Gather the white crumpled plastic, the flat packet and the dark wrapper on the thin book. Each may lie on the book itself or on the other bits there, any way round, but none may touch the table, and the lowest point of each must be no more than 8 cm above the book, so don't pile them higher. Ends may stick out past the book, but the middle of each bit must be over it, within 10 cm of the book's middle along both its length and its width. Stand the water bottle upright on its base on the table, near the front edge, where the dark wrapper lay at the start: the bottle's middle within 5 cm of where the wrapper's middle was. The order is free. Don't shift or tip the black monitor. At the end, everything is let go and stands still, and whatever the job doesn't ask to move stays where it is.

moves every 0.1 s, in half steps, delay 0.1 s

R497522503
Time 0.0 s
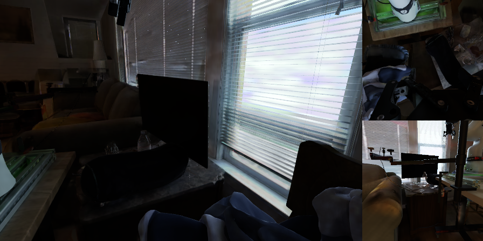C516 R458478388476597494489504599088e368411340

R495544504
R487568516
R481584527
R473592536
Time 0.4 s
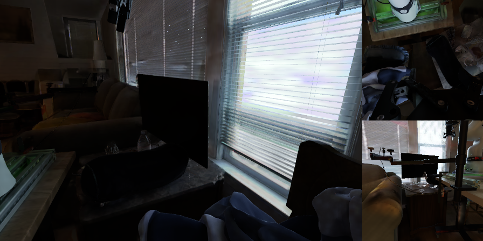C516 R457484388475597493488505599088e368411340

R476568531
R472564532502504496500
R469564537503506495500
R464572544505508493500
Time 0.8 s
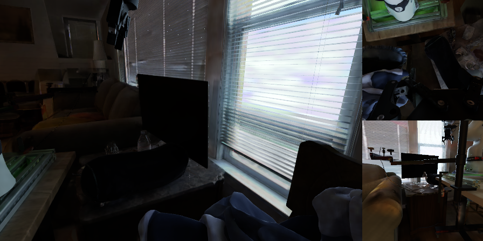C516 R454495392474596492487505599088e367411341

R467558536505506493500
R465560535503508492500
R461562538503508492500
R457568542503510492500
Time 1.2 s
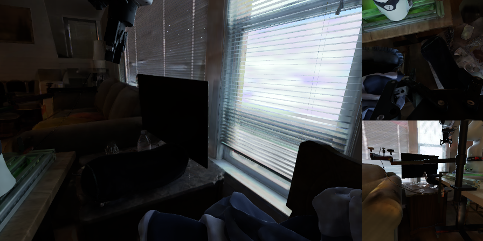C516 R449506399475597493489505599088e367412341

R463556534503508492500
R463556534503508492500
R463560537505510490500
R458568543505510490500
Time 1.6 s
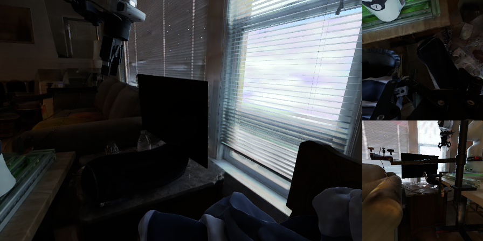C516 R444514403477597494491504600088e366412341

R465554535503508492500
R466556537503508492500
R467560541503510492500
R462570548503512492500
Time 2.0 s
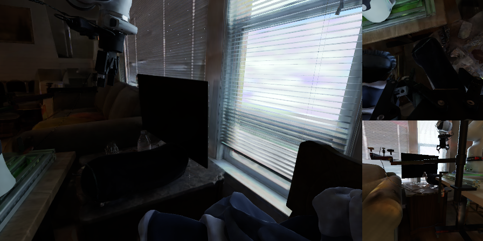C516 R439523408480598495494504600088e365412342

R467560539502510493500
R466562540503510495500
R465566543503510495500
R462574548503510495500
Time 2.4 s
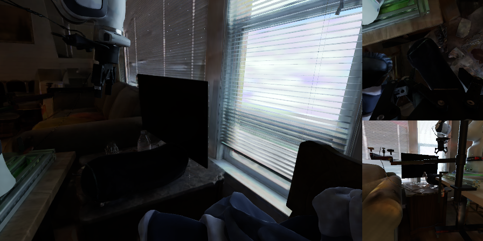C516 R433533414483598496497504600088e367412343

R467560541502508496500
R465562543502510496500
R465566545503510495500
R459574551505512493500
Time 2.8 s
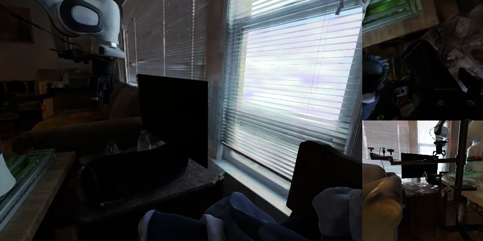C516 R429542419486599496500504600088e372411347

R464562541503510495500
R463562542503510497500
R462564545502510496500
R461572549503510495500
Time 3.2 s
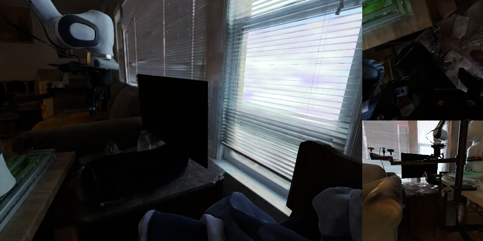C516 R423552426489599498504502600088e379410353

R468562540502508496500
R468564540502508496500
R471568543502510496500
R468574551502512496500
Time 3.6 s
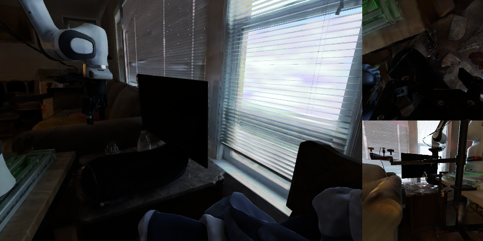C516 R418560430492600498507502600088e388411358

R469562547502510499500
R464564554504510502500
R464566560504510502500
R461572562504512499500
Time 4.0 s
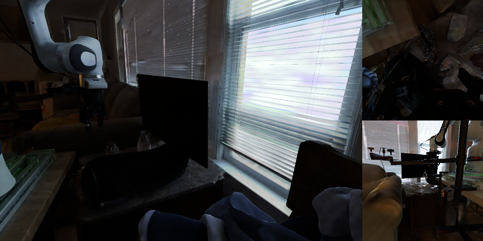C516 R413569435496600498510502600088e402414365

R464562554503510500500
R462564554503510500500
R464568557502510499500
R464574562502510496500
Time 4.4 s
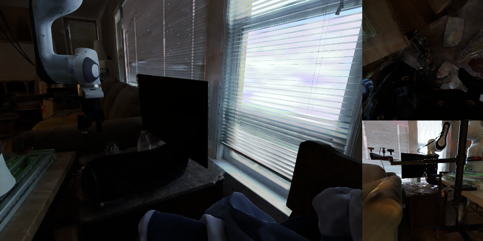C516 R407578441497600499513501599088e412420375

R469562553500508497500
R467566554502508496500
R470568557502508496500
R465576561503508495500
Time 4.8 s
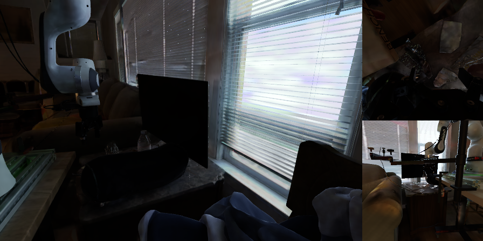C516 R402587447498600498517502599088e413427386

R472564553502506496500
R470568554502506496500
R470570557502506496500
R468576561503506495500
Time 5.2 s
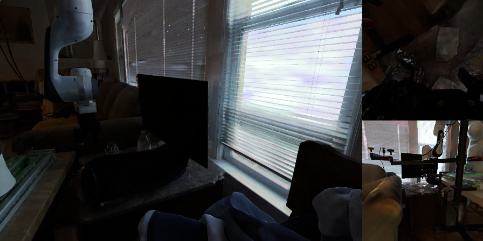C516 R396596453500600498519502598088e411435396

R473564552505504496500
R472566550503504497500
R475562550503504497500
R478560551505504496500
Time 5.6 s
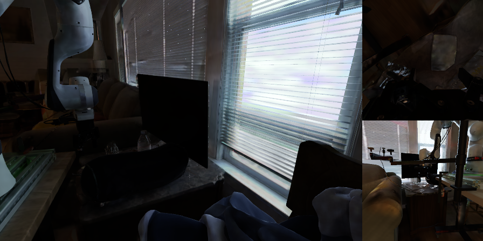C516 R391606459502600498521502598088e408444406

R479554547505504496500
R484542537
R489536533
R492530531
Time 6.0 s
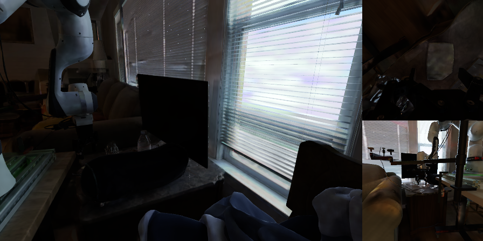C516 R388612463503600498523502597088e406449410

R495526528
R494522526
R494522524
R493520522
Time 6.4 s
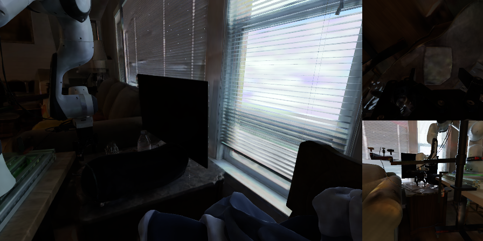C516 R386615465502600498523501597088e405453412

R494520521
R496518520
R499512517
R500508513
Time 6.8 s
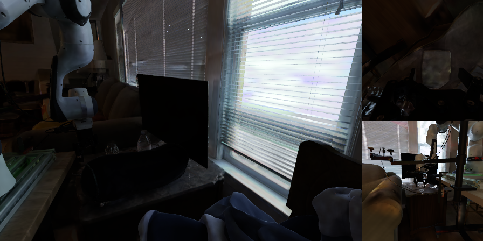C516 R385617467502600498523501597088e404455414

R502506512
R502504512
R502504512
R501504510
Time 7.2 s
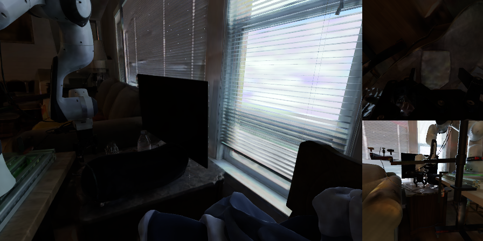C516 R385618467503600498523501597088e404455414

R500502506
hold
hold
hold
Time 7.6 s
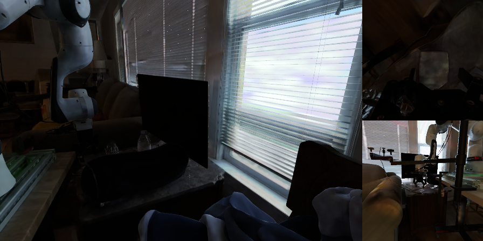C516 R385618468503600500523500597088e403456415

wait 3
R500518500
R500534500
R500544500498498501500
R498546501
R500540503
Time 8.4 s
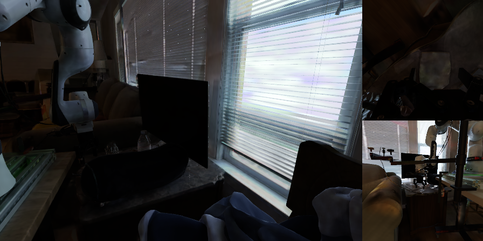C516 R386622468503600499523500597088e403459416

R501534504
R501528504
R501524504
R500522506
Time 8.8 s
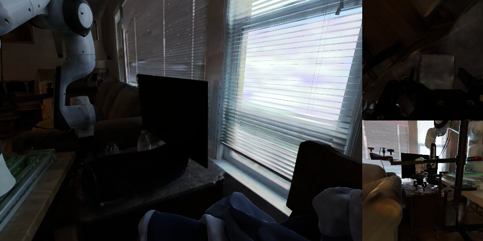C516 R386627468503600499523501597088e403463418

R501522504
R500516503
R500510503
R500506503
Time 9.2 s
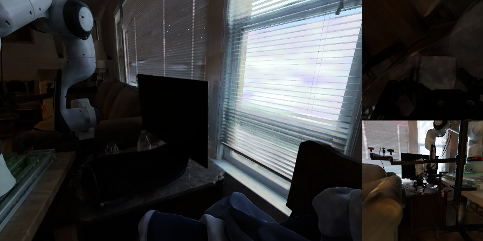C516 R386629468503600499523500597088e402465419

hold
hold
hold
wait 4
R500500500500500500460
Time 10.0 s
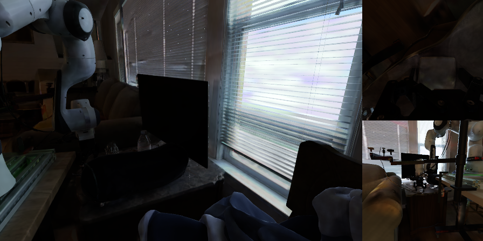C516 R386630468503600499522500597088e402466419

R500500500500500500460
R500500500500500500460
R498500494499500498460
R499500493499500498460
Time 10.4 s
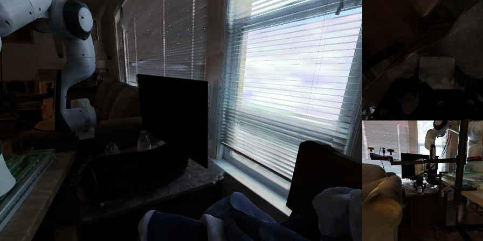C516 R386629469503600500522500597073e402465419

R499500493499500498460
R501500492499500498460
R501500492
R501500492
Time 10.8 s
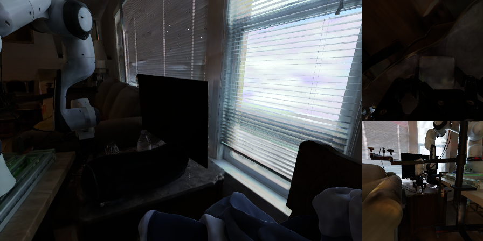C516 R386629469503600500522499598073e401464418

R501500492
R501500492
R501500492
R501500492
R501500492
R501500492
R501500492
R501500492
R501500492
R501500492
R501500492
R501500492
R501500492
R501500492
R501500492
R495478488
R493456485
R487414479
R485372473
R491336471497498500490
R500362466
R510356460493494498490
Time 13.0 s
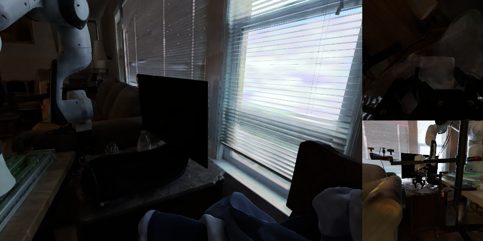C516 R382614471503600503521497598073e402454414

R535362470492488499490
R555360485492484499490
R575380499492484499490
R585404507493484498490
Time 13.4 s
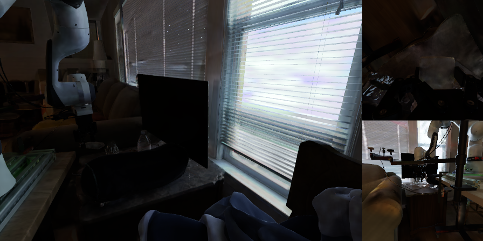C516 R386599473503600503516497599073e405443406

R582426507492484499490
R556452497492488499490
R553466507490488501490
R558472516492486499490
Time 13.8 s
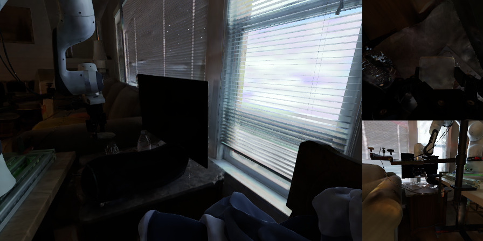C516 R399589477504600503509497600073e410438400

R569472528493484501490
R555478521494488502490
R555490527493488504490
R554500533491488505490
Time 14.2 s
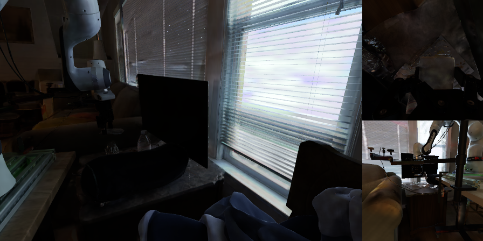C516 R408586482505600503503496600073e413438399

R559504544491486505490
R544506536491490505490
R544518539492490506490
R543530542492488506490
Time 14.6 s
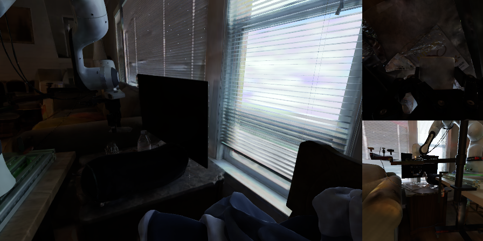C516 R418586488506600503497497600073e417442400

R549538548492488506490
R545558543494488505490
R538576536494490505490
R532588528493490504490
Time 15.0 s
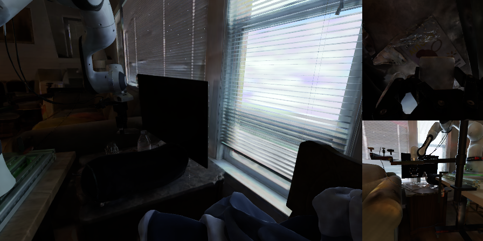C516 R425593496505600503491498600073e421451405

R522596520493492504490
R516600518494494502490
R510600515
R507572515
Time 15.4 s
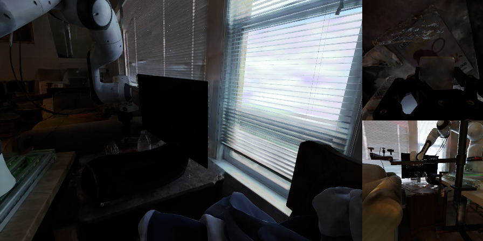C516 R427605497503600501489500599073e423461409

R506564513
R508554512
R508550509
R508546509
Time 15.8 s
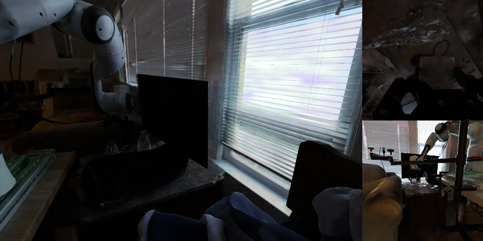C516 R428617498503600500489500599073e423471413

R506538508
R506530508
R505524506
R505520506
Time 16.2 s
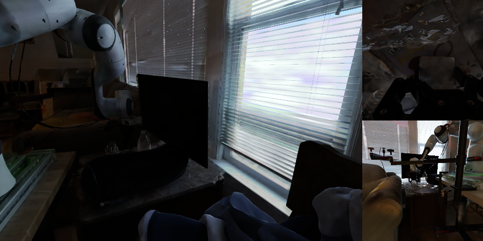C516 R428622498503600500489500599073e423475414

R505518506
R504518505
R504520505
R505516503
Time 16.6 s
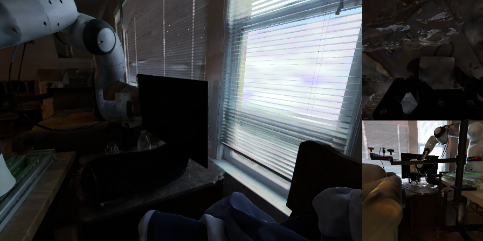C516 R428625498503600500489500599073e423478415

R505510503
R505504503
R505500503
R505498503
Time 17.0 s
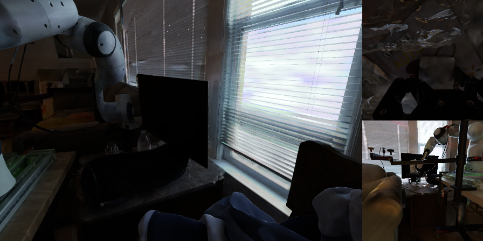C516 R428627498503600500488500599073e423480415

R504498502
hold
hold
hold
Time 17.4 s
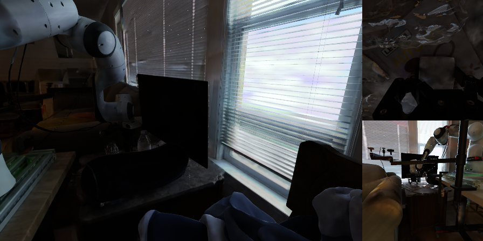C516 R428627499503600501487500599073e423480415

hold
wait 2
R500498497500502500515
R500498497500502500515
R500478494500502500515
